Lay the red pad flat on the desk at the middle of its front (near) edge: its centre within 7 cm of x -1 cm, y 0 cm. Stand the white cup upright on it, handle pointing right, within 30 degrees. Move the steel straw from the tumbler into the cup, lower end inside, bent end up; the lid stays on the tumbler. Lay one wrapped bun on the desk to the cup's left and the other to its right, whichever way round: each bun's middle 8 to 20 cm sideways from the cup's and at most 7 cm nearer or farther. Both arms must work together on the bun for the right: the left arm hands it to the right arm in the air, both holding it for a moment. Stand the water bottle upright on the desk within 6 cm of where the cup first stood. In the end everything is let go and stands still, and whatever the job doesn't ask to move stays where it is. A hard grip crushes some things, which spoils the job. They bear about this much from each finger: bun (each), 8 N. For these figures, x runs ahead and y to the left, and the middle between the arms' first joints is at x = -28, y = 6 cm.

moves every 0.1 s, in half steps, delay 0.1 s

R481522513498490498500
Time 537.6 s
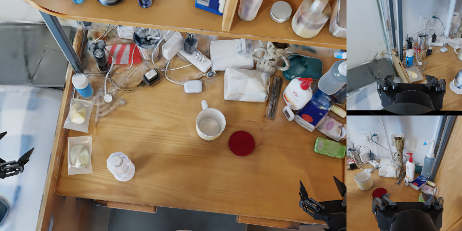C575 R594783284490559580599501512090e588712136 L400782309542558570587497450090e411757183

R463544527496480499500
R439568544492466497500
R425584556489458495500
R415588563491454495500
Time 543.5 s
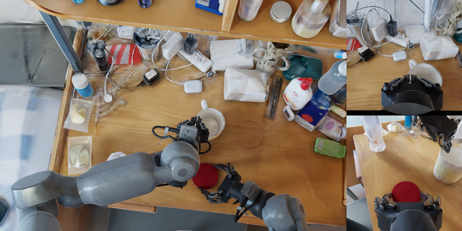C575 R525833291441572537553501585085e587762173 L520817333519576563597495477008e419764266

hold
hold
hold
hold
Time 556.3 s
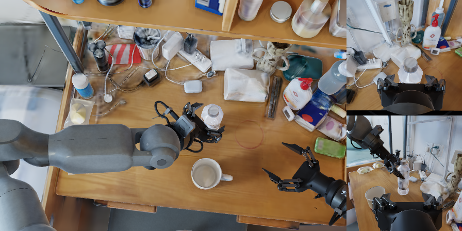C575 R566786299431547556563501578089e599749166 L531801331552570549568500427089e405732291

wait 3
L484478484
L468454468
L448428454
L437412450e428438475
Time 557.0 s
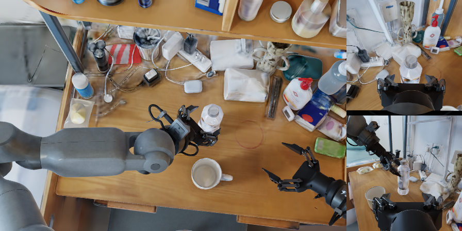C575 R566786299431547556563501578089e599749166 L526797327551570549569500427089e399729289

L410426475e407422456
L391444500
L371464529
L372470539
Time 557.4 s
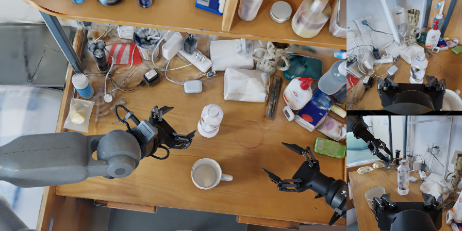C575 R566786299431547556563501578089e599749166 L506784324553570548568500427089e382716279

L391482565515500506460
L412494582528498511460
L447508588538498515460
L466516593549498518469
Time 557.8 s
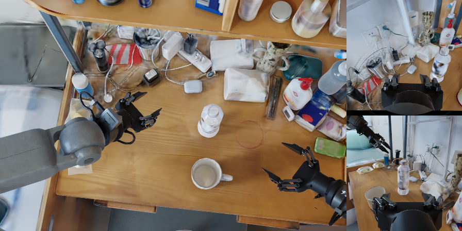C575 R566786299431547556563501578089e599749166 L487781338549565558567514428053e371707266

L486522591551498518481
L484530595549498520491
L488528596549498520500
L485528599549498518500e540562527
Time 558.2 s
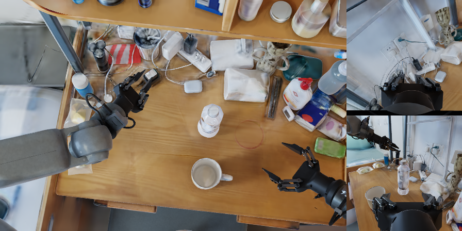C575 R566786299431547556563501578089e599749166 L483783358541543580564549441029e376713272

L488526576536498515500e532556516
L481522559526496511500
L492506533515498504500
L493508511
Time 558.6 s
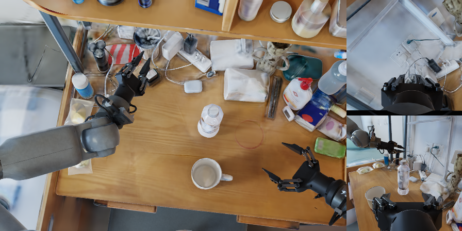C575 R566786299431547556563501578089e599749166 L482787372538526589559568456029e382722276

hold
hold
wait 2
L514508526
L525516553
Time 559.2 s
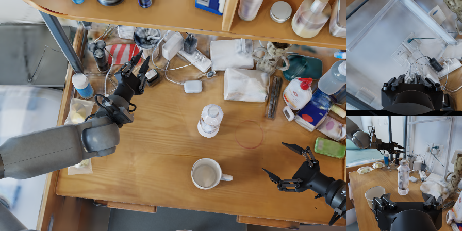C575 R566786299431547556563501578089e599749166 L482789374537526589559568456029e385724278

L529514571
L524512574
L518510562
L511506551e528522511
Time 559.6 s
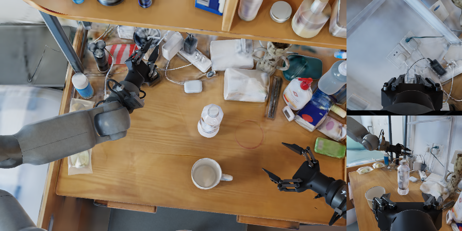C575 R566786299431547556563501578089e599749166 L488792385538526589558568456029e391727284

L504502530500498500471e512518500
L497500510500498500471
L496500503500500502483
L496498503
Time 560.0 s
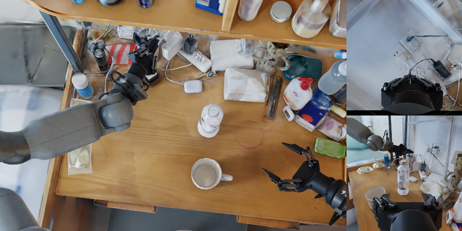C575 R566786299431547556563501578089e599749166 L490792390537525589559568456005e394730285

L496498503
L496498503
L500474500
L506448497
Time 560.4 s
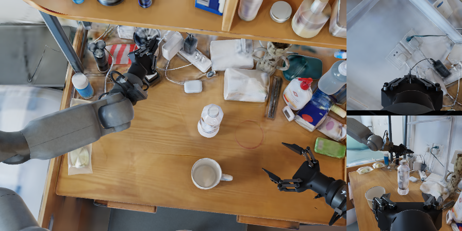C575 R566786299431547556563501578089e599749166 L489792390537526589558568456005e394729285

L513426494
L517420490
L517418490
L519416489e487490492
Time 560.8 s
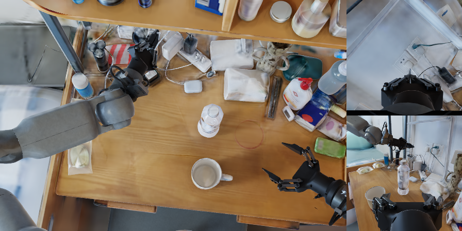C575 R566786299431547556563501578089e599749166 L491779389537526589558569456005e391725285

L517416490e487492494
L515418488
L515428488
L513434492
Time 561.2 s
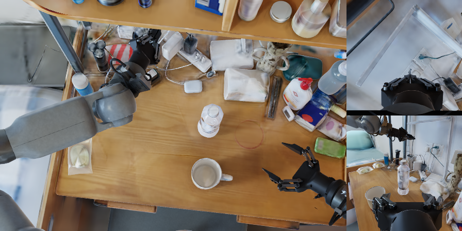C575 R566786299431547556563501578089e599749166 L493764387537526589558569456005e389722284

L509464495
L504484497
hold
hold
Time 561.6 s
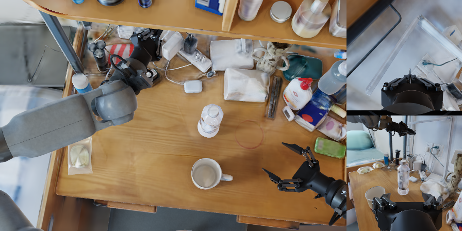C575 R566786299431547556563501578089e599749166 L494758386537525589558569456005e387720283

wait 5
L492500469
L484500438
L479504398
L477506372
L485510355
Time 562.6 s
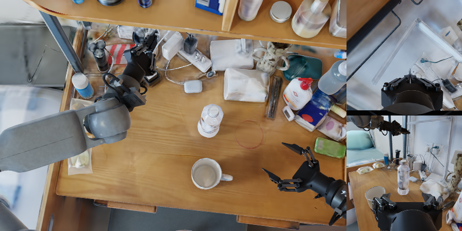C575 R566786299431547556563501578089e599749166 L489757373536525590559569458005e382719277

L495510353
L510512362504520499496
L521516370510538503496
L526524378511544505496
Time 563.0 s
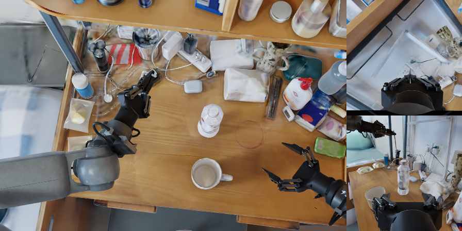C575 R566786299431547556563501578089e599749166 L489758345545521587554571455005e373716265

L535526380511544505496
L539526384513544504496e477482451
L541528384513546504496e482488458
L540526386513544504496
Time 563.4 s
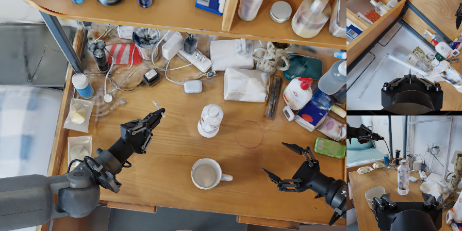C575 R566786299431547556563501578089e599749166 L498761318573514567533579448005e367709254

L536528390513544506496
L538530386513546506496
L536528390513544504496
L538528388513544504496
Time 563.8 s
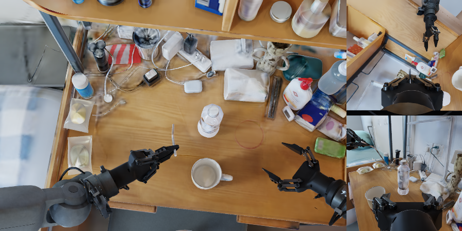C575 R566786299431547556563501578089e599749166 L507765296591511541512586450005e366708251

L540526388513544504496
L542524386513546504496e506528501
L542524386515546504496e508534503
L534540421512534502496
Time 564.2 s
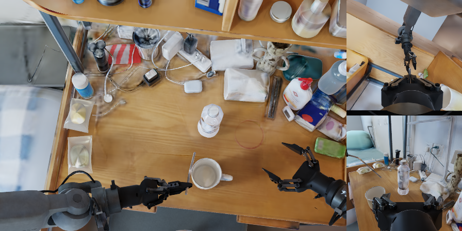C575 R566786299431547556563501578089e599749166 L514769275598511514496590457005e367712252

L528558450506524501496
L516584484502512502496
L509596507
L502598516
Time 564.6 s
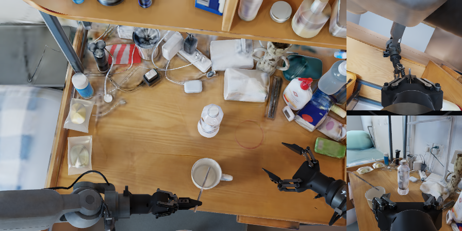C575 R566786299431547556563501578089e599749166 L520780268599511501490592463005e371721257

L502592514
L501572506e520542497
L500556498e513534490
L500528498
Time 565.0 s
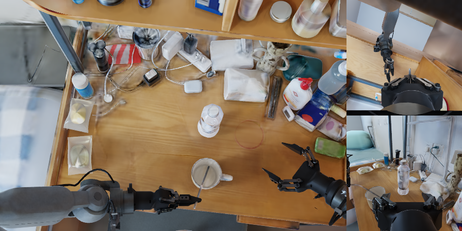C575 R566786299431547556563501578089e599749166 L520797270599512501489592463005e376730259

L500510498
hold
L501502496
hold
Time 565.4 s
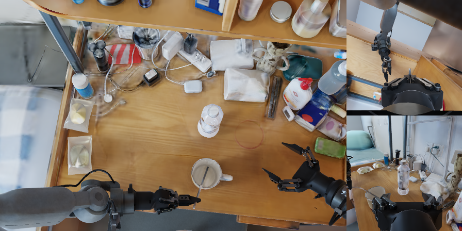C575 R566786299431547556563501578089e599749166 L520798270599512501489592463005e377732258

hold
hold
hold
L500500500500502500540
L500500500500500500540
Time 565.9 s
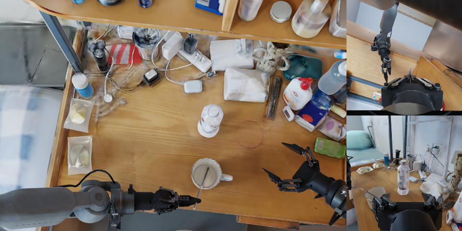C575 R566786299431547556563501578089e599749166 L520798270599512500489592462009e377732258

L500500502500500502540
L500500502500500502534
L500496502500500500521
L498498502500500500511
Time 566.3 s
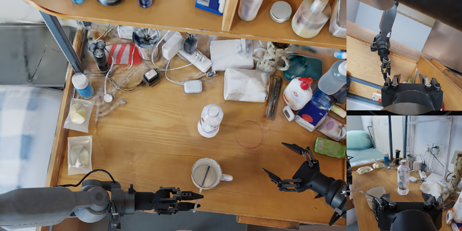C575 R566786299431547556563501578089e599749166 L521798270599512500489592463059e377732258

hold
hold
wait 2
L467496498
L435492498
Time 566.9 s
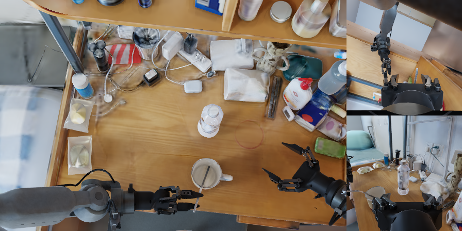C575 R566786299431547556563501578089e599749166 L519798270599512500489592463066e376730258

L414496507492488501514
L413494511482478500514
L421498514468466502509
L432498523462458501500
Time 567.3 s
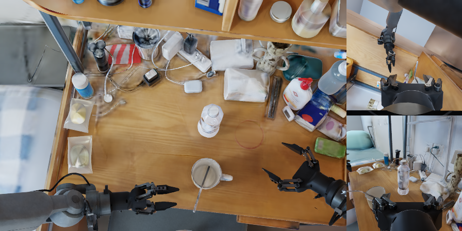C575 R566786299431547556563501578089e599749166 L503796274599513511494588453078e369720252

L438498522462454501500
L438500522460454501500e479458462
L438500520460456501500
L439498526462454501500
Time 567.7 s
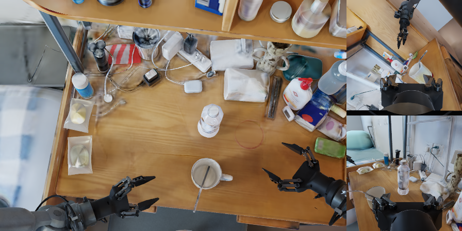C575 R566786299431547556563501578089e599749166 L489796280590520538513571431079e365711245

L439498526462454501500
L440500520462454501500
L438504520462456501500
L440508518460456501500
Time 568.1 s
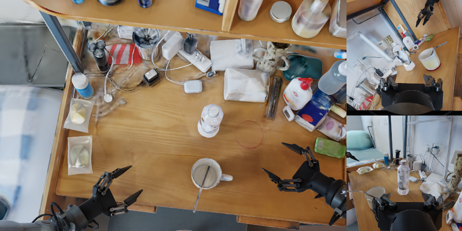C575 R566786299431547556563501578089e599749166 L475797286573535559539550423079e362701241

L440510518460454503500
L446506517462454501500
L448506519464456501500
L448508521464456501500
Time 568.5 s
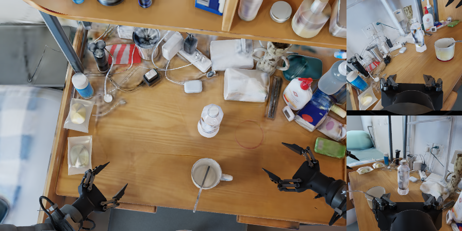C575 R566786299431547556563501578089e599749166 L462800290550555567564528429079e361694239

L446510521464454501500
L446510521464456501500
L446512519464456501500
L447510523464456503500
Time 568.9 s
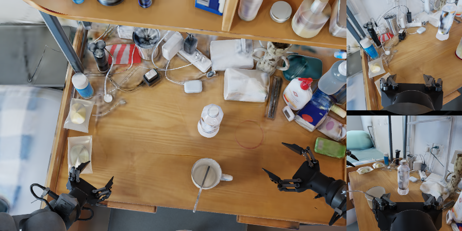C575 R566786299431547556563501578089e599749166 L448804293525576560588508453079e361690237

L445512523464456503500
L445512527466456500500
L441516528466456502500
L439516530466456504500
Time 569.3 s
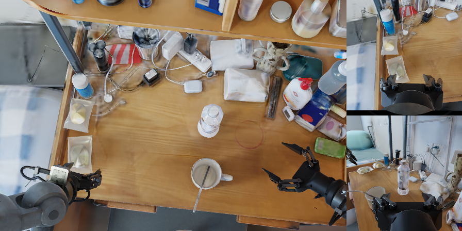C575 R566786299431547556563501578089e599749166 L438807294509590543598500480079e361691237

L453512526474466503500
L463508525482474502500
L479506513490486501500
L491502509
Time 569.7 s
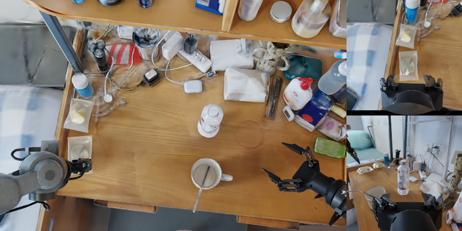C575 R566786299431547556563501578089e599749166 L430809298499596527600500503079e362695240

hold
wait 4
L501528504
L501554510500498500500
L499570508500494500500
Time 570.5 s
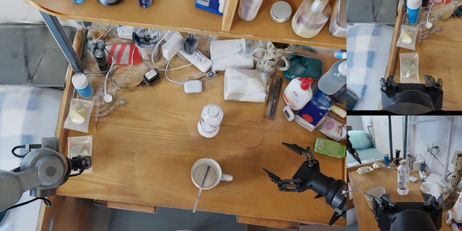C575 R566786299431547556563501578089e599749166 L430812300499596527600500503079e362698241

L497570510500494500500
L497562508
L495554511
L495542509
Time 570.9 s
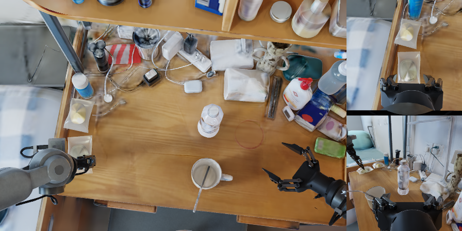C575 R566786299431547556563501578089e599749166 L430826302499596527600500506079e364706246

L495534507
L497518504500498500495
L498508500500500500495
L500502498500500500495
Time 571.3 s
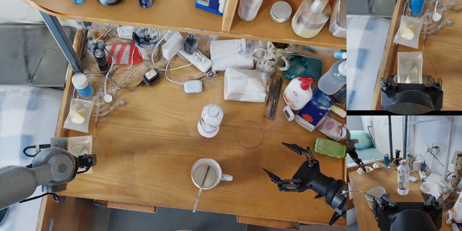C575 R566786299431547556563501578089e599749166 L430830303498596527600500506077e365709248

L500502498500500500495
L500502498498500500495
L500502498498500500495
L500500498500500500495
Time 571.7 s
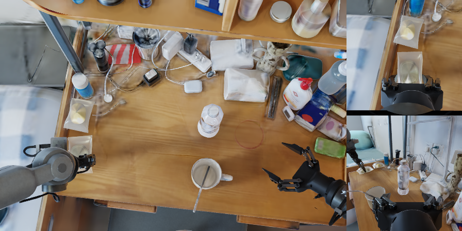C575 R566786299431547556563501578089e599749166 L430830303498596527600500506071e365709248

hold
hold
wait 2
L506480485
L513460474
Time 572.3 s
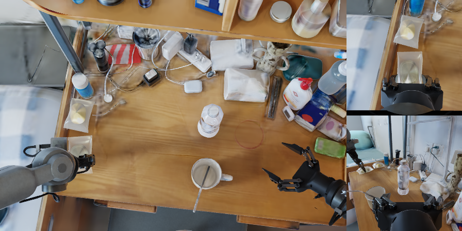C575 R566786299431547556563501578089e599749166 L429829303498596527600500506069e365708248

L521440473
L524426481
L518448496
L510480503
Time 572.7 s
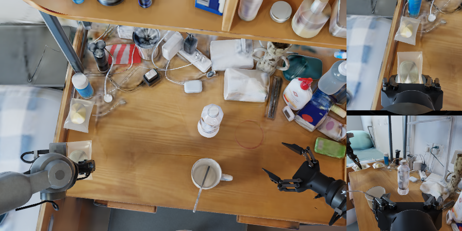C575 R566786299431547556563501578089e599749166 L432819297498597526600500507069e363703245

L501496504
L501496506
L501498506
L501498506
L501498504
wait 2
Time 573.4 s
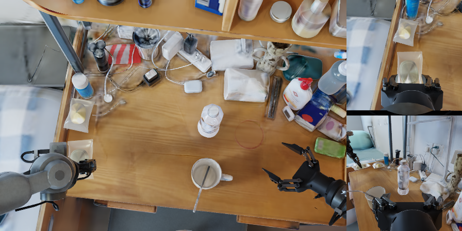C575 R566786299431547556563501578089e600749166 L433817298498596527600500506069e363702244

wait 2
R469500498500492500500 L518488502500514500500
R437500494500484500500 L537474503500526500500
R410496494500478500500 L564456508502542500500
R400496493502476500500 L578446510502554500500
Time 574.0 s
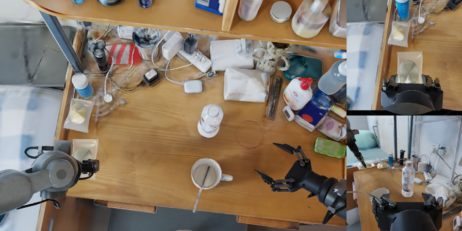C575 R558787299428547551558501582089e601750168 L437814298501597526600501493069e363703246

R394496494502474500500 L586442511502558498500
R394496492500474500500e530506544 L586446511502558498500
R396496493500474500500e529508551 L586454511502558498500
R398496491502474500500 L581462506500558498500
